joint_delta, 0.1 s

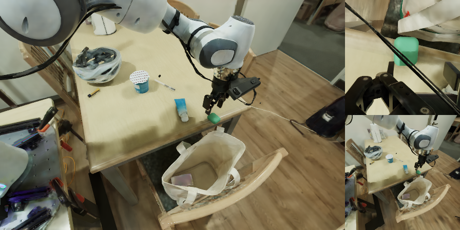R joints 0 65 -11 -62 7 120 -107, 737 -104 71, -10 -6 -99, -98 -16 10, 71. Camera 355 -420 605, 31 55 -78, 87 -49 1

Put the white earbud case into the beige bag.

R487577505575507521509499
